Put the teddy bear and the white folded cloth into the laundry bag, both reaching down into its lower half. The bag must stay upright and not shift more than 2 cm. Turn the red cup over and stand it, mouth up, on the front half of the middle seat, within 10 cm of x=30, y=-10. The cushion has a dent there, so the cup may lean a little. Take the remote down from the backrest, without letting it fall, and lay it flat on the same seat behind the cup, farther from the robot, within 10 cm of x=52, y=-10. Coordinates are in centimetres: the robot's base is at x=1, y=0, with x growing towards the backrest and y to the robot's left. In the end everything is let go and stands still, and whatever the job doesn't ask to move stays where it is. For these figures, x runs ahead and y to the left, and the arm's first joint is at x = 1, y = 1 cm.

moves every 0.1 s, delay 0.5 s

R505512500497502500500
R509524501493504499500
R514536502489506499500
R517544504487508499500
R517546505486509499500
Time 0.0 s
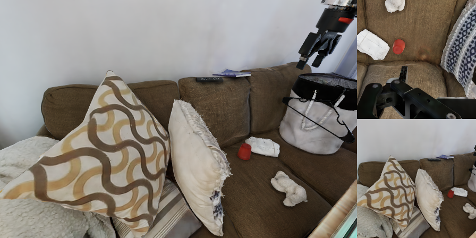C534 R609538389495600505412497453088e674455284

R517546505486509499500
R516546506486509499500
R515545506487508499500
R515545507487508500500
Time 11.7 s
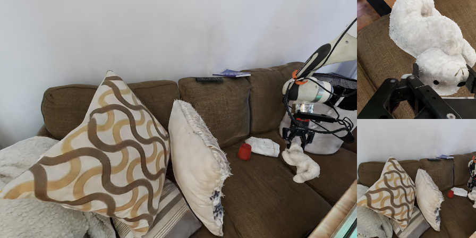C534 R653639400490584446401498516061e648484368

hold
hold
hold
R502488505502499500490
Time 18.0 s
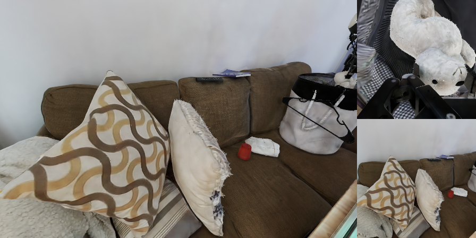C534 R740570482505599510466511407059e680489370

R499544518504500506490
R498546518504500506490
R497550518504500506490
R498542518504500505490
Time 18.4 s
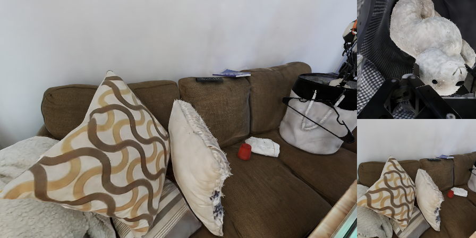C534 R739583482500600507466507406059e682495373

R498544518505500505490
R497547518505500506490
R496551518505500507490
R496555517505500507490
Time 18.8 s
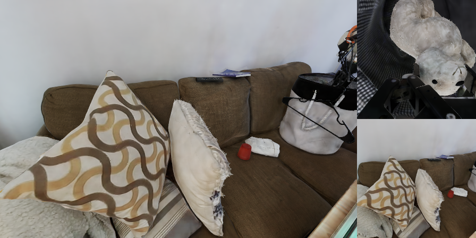C534 R738595483497600505465504406059e684501376

R497554518505500506490
R498549517505500506490
R498541517505501505490
R499531517505501505490
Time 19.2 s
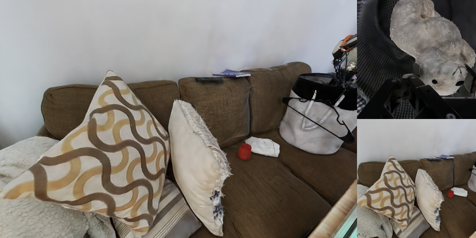C534 R736606484494600505465502406059e686508378

R499525517505501505490
R499522516505501505490
R499521514505501505490
R498520511504501505490
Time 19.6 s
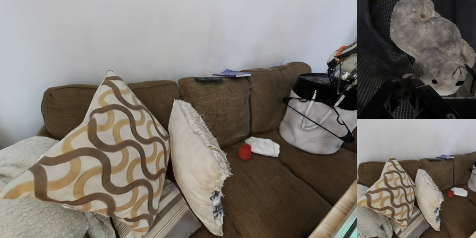C534 R735618484491600504466501406059e688515380

R498519510504502505490
R498518510504502505490
R497518510504502505490
R498517509504502505490
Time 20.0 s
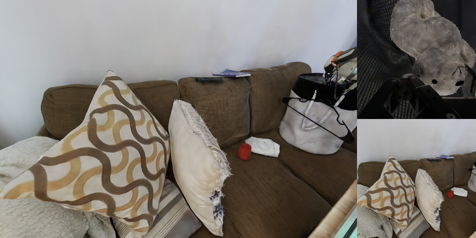C534 R735625486490599505466501406059e689522380

R498514509504502505530
R498511508504502505530
R498509508504502504530
R498508508504502504523
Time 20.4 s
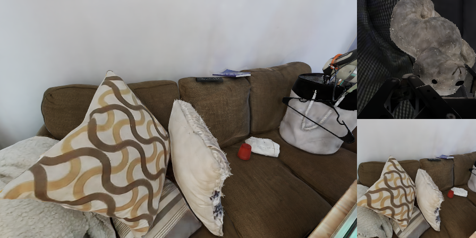C534 R735628486490599505466501406059e690525381

R498508508504502504514
R498508508504502504500
R500508507503501503500
R501507505502501502500
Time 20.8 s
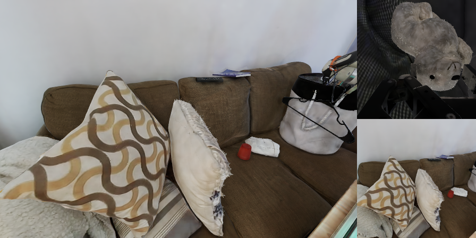C534 R734629487489599505466501406075e690527381

R501504504
R500502503
hold
R499498500
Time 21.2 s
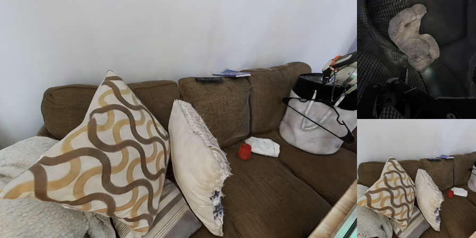C534 R734630488486599507465502406088e691528380

R499498499
R499499497
R499499497
R499499497
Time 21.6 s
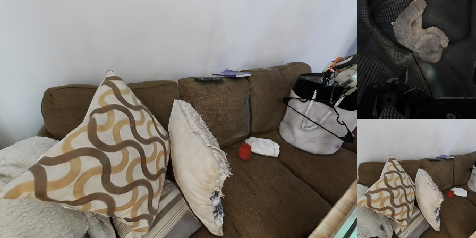C534 R734632489486599509464503407088e692531380

R499499497
R499499497
R499499497
R499499497
R499499497
R499499497
R500499498
R500499498
R500499498
hold
